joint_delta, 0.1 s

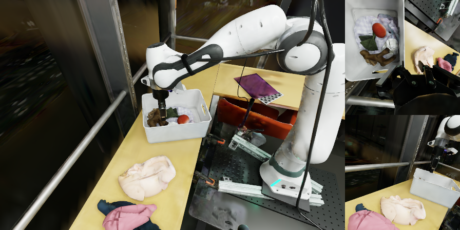R joints -11 17 11 -109 4 120 -34, 589 19 251, -11 12 -99, -51 84 16, 51. Camera 289 568 907, 29 -63 -72, -91 -41 0

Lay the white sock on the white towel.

R466546491572524458433501
